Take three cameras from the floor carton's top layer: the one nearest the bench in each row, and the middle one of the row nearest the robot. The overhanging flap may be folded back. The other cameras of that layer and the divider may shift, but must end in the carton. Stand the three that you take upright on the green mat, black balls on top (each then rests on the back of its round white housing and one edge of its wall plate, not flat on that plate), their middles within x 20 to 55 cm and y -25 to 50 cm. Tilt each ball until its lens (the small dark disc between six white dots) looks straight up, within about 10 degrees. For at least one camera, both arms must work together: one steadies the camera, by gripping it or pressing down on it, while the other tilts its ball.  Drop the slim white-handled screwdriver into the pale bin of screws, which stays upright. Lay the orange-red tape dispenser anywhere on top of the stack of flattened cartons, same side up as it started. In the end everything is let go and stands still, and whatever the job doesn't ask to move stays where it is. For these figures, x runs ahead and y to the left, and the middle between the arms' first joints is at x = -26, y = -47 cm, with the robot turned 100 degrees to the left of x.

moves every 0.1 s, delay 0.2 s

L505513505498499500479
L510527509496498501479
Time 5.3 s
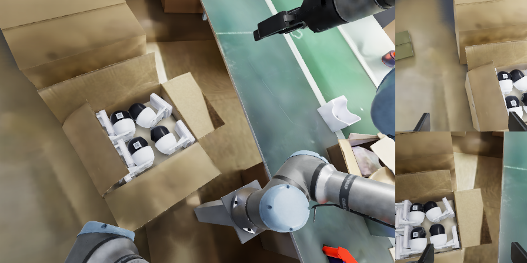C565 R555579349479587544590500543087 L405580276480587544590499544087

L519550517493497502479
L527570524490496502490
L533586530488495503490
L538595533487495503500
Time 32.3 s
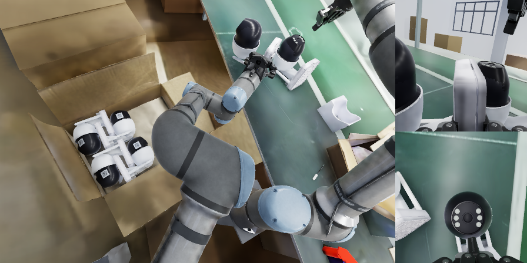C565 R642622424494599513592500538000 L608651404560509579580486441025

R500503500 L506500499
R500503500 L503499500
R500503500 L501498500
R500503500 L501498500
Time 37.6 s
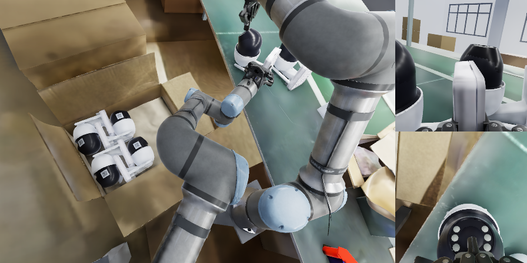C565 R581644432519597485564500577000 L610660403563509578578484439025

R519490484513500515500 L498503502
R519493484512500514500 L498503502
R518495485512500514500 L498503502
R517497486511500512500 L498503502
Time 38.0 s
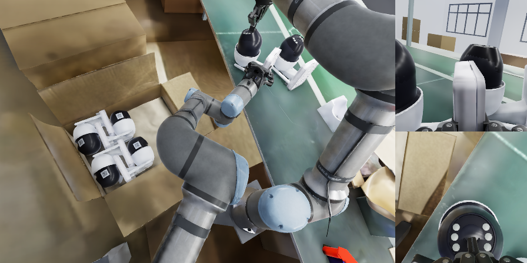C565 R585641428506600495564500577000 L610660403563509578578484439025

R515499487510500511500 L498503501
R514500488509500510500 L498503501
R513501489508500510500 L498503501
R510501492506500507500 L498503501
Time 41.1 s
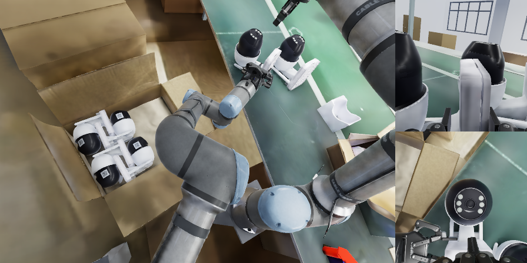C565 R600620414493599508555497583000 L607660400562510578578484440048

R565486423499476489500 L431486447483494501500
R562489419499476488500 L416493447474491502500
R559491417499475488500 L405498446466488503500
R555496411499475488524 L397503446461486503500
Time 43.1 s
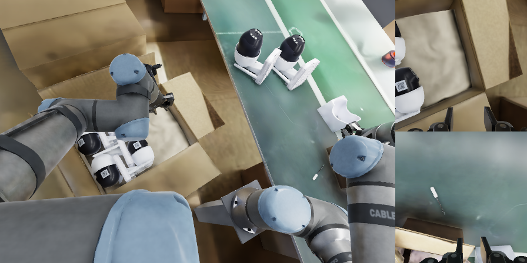C565 R647632295530593520452496588024 L493680340527595513590470532038

R520576466500490495500 L411567453470490502500
R520581485500494497500 L412568453470490502500
R520584497500497498500 L413568454470490502500
R517577503 L423576456473491502500
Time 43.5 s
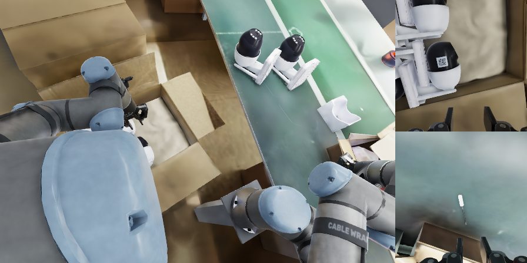C565 R653650283533591524442499581024 L469698328525596488586484548038

R514568505 L433584459476492502500
R509548503 L454593465483494501500
R505531501 L473600471488496501500
R502517500 L487590478493497500500
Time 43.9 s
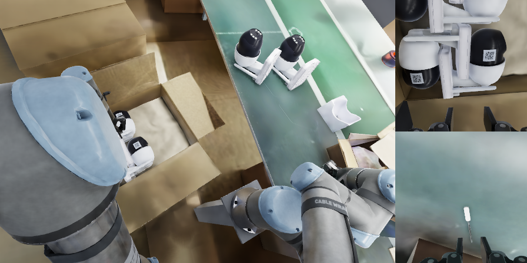C565 R657666285533591524441500581024 L454715319525593472583495555038

R501509499 L497579484496499500500
R500504499 L500554489
R500502499 L501534493
L501518496
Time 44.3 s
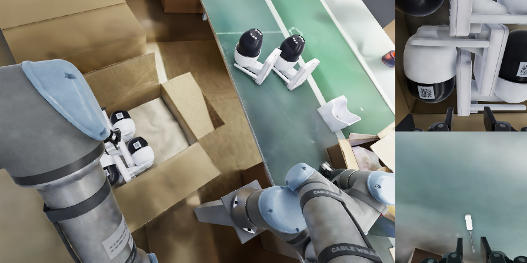C565 R658670285533591524441500581024 L450736314525591467582498557038

L501508498
L501503499
L500501499
hold
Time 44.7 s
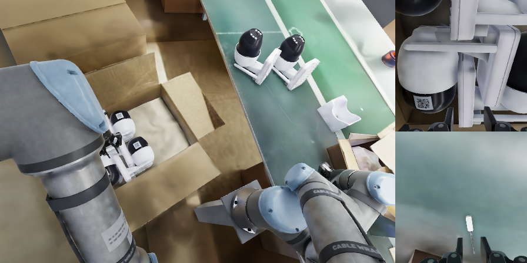C565 R658670284533591524441500581024 L451741313525591467582498557038

hold
hold
hold
L505509494499500498500
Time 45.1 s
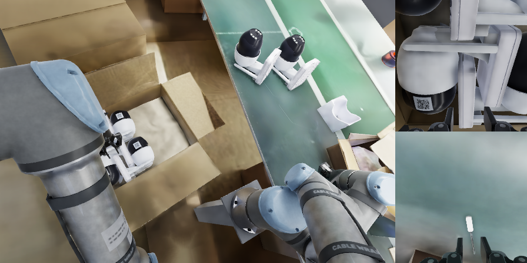C565 R657670284533591524441500581024 L451741313525591467582498557038

L509520489497500497500
L512530484495500495500
L515537481494500494500
R504507504 L513533484495500495500
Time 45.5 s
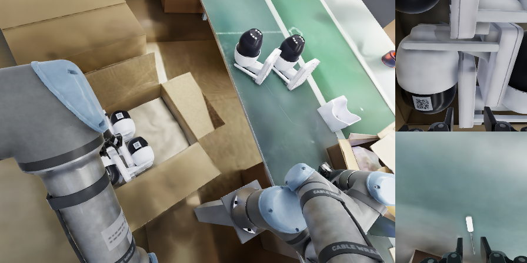C565 R658670284533591524441500581024 L452743311526590465582498557038

R508514507 L511528487496499496500
R512521510 L508522490498499498500
R514527511 L506518492
R513528510 L505516494
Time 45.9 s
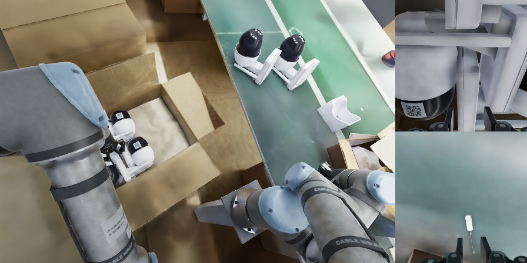C565 R659672286533591524441500581024 L455751307530587462582497557038

R512527509 L505514494
R508523505 L505514495500500500493
R505520503 L505513497500500500493
R503516501 L505513498500500500493
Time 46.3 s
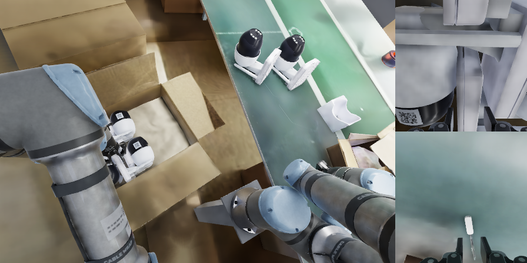C565 R662678288533591524441500581024 L456754306530587462582497558038

R501513500 L504513500
R500509499 L503513501
R500507499 L503513502
R499506499 L503513502
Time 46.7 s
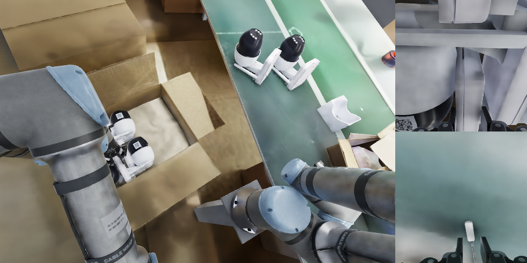C565 R663681289533591524441500581024 L457757306530587462582497557031

R499505499 L503512502
R499504499 L503510502
R499503499 L502507502
R499502499500501500476 L502504501500500500469
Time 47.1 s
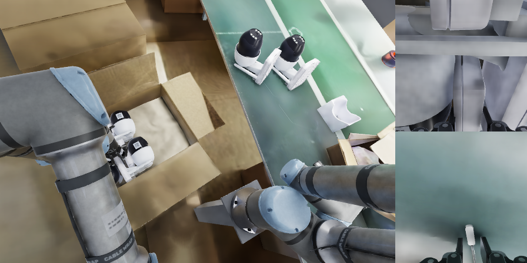C565 R663682289533591524441500581024 L457760306530587462582497557031

R499501499500501500476 L501503501500500500469
R500501499500501500476 L501502501500500500469
hold
R500500499500500500490 L502501501500500499476
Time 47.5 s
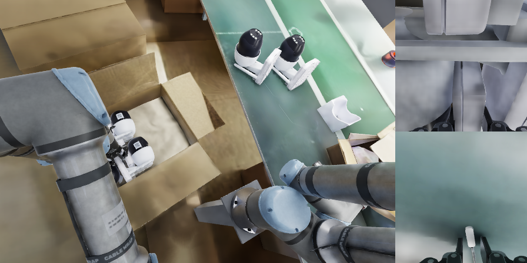C565 R663683289533591524442500581010 L457761306530587462582497557025

R500500499499500500492 L502501501500500499475
R500500499499500500492 L502501501500500499475
R500500499499500500492 L501501500
L501500500
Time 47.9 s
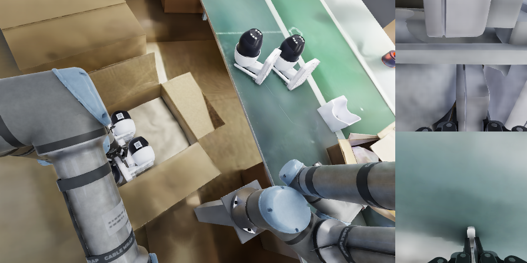C565 R663683289533591524442500581008 L457761306530587461582497557025

hold
hold
hold
hold
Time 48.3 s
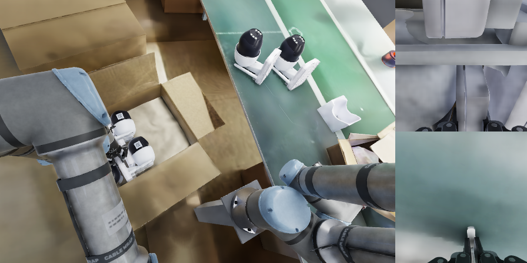C565 R663683288533591523442501581008 L457761306530587461582497557025

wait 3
R495487498 L500497502
R490474496 L498494505
R483456493 L498485505
R479443491 L497477505
R475434493501501500492 L497465505
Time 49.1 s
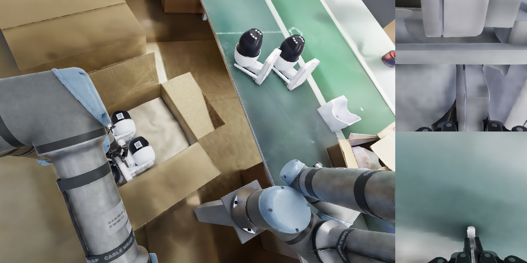C565 R661679288533592523442501581008 L458761306531587461582497557025

R473429494501502501492 L497456504
R472430510501507502492 L498441503
R472433524502511504492 L498428502
R475442543502517505492 L499415502
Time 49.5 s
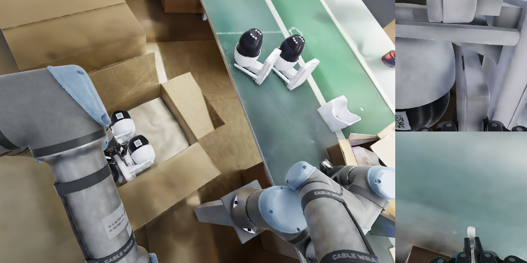C565 R655662287533592522444500583008 L457750307531587461582497557025

R478451558502521506492 L500406501
R480458569502524507492 L509402504503502501490
R482462576502526507492 L518400506506503501490
R483465580502527508492 L537404512511506501490
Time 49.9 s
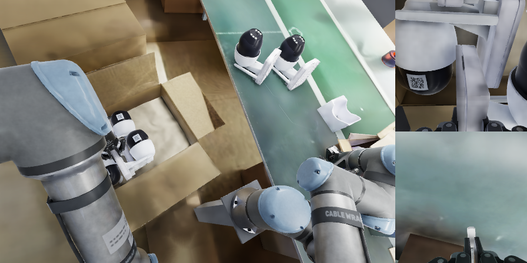C565 R650651297532593519455497589008 L457732308531587461582496557025

R483467582502528508492 L553409518516509501490
R484468583502528508492 L567415522520512501490
R485469584502529508492 L577420526523513501490
R493471585502532509492 L582424528525514500490
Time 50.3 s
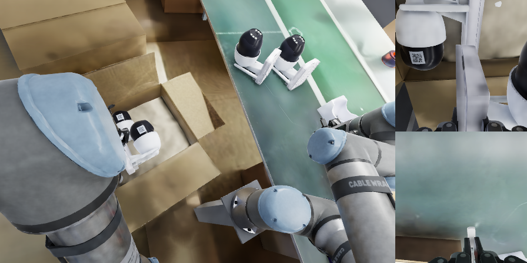C565 R646642316529595513477493597008 L466710311528591468585492552025

R501474585502535510492 L586426529526515500490
R517482579503539512492 L587426530527515500490
R531489572503542513492 L588426530527515500490
R547498560503543513492 L588426530527515500490
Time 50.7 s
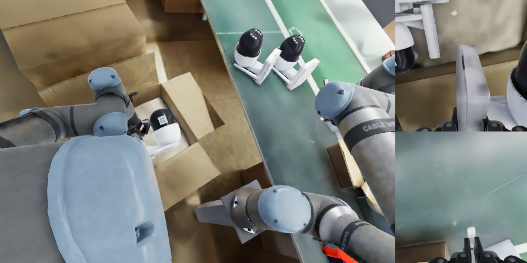C565 R644636335525597507505491600008 L486692318525596484590483539025

R558506549503543513492 L589426530527515500490
R567512538503542513492 L589426530527515501490
R572516531503541512492 L589425531528515501490
R575518526503540512492 L590425531528515501490
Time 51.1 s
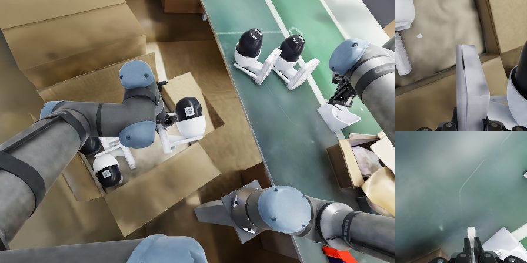C565 R657636350515599502544492589008 L509673326524597505595476521025

R576518524503539511492 L590425531528515500490
R577519523503539511492 L593429532530516500490
R577519521503539511492 L595434533531517500490
R577520521503539512492 L598443534534519500490
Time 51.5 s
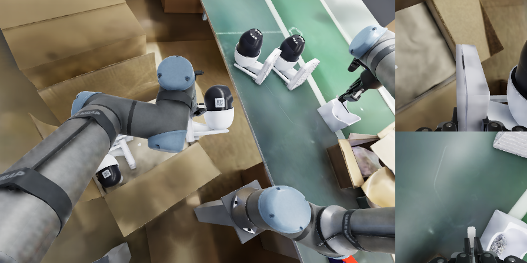C565 R675640356505600500571496570008 L531656334525594524597474502025

R577520521503539512492 L600451534536520500490
R570518519502535511492 L600464533538521501490
R563516517502531510492 L599472533539521501490
R545512512502522507492 L596482532539522501490
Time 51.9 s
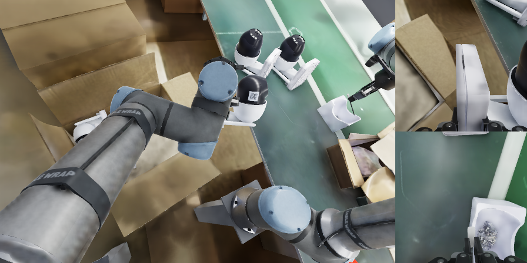C565 R690644361497600502588502547008 L551645341529586542596476482025

R530508508501514504492 L594489531539522500490
R517505504501508502492 L593494530539522500490
R509502503501504501492 L592497529539522500490
R505501502 L588504527537520500490
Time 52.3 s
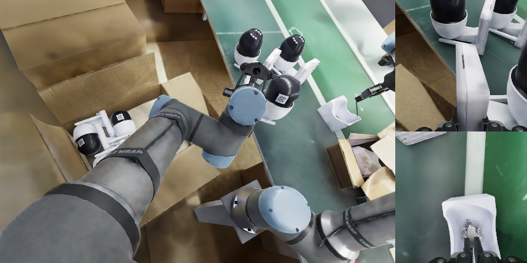C565 R701647364492600504595506531008 L574642349538569561590487459025

R503500501 L584511526534518500490
R502500501 L573518522529515500490
L564524520524512500490
L550523515518509500490
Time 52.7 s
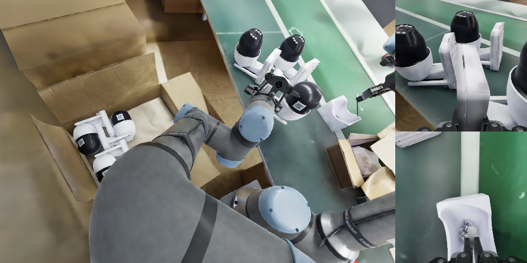C565 R702647364492600504595507530008 L595643356549549571582502442025

L539521512513507500490
L526514508509504500490
L516508505505503500490
L509504502503501500490
